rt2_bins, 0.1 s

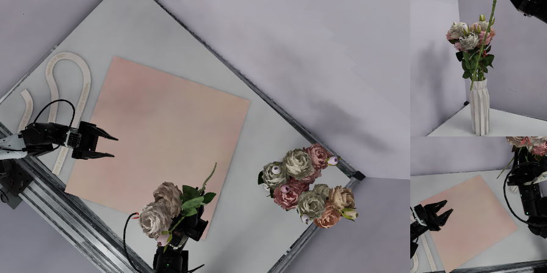R 405 -149 522, 81 20 55, -21 98 -5, 12. L 336 101 343, 45 -87 21, -88 -47 -6, 40. Camera 460 -122 1350, 6 5 -100, 66 -75 0

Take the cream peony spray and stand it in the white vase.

0 128 127 129 128 127 124 255 128 128 128 128 128 128 147
